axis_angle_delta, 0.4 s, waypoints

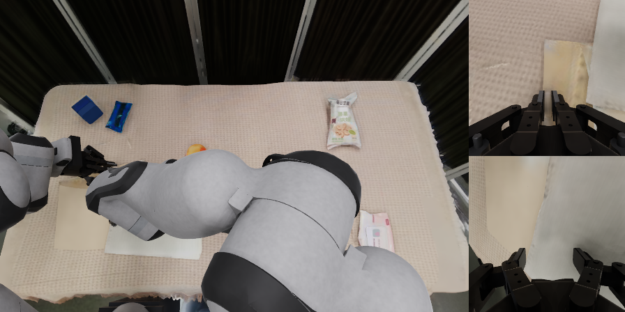R 293 286 36, -20 61 -77, 25 -73 -64, 59. L 465 366 22, 16 -58 -80, -97 -25 -1, 9. Camera 162 -36 873, 37 0 -93, -1 -100 0

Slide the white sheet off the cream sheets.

right position: -0.7 -4.8 2.1; rotation: 0.59 0.25 -0.77 3.0; gripper: 6.0
left position: -0.1 -0.2 -0.1; rotation: -0.21 0.30 -0.93 0.7; gripper: 0.0
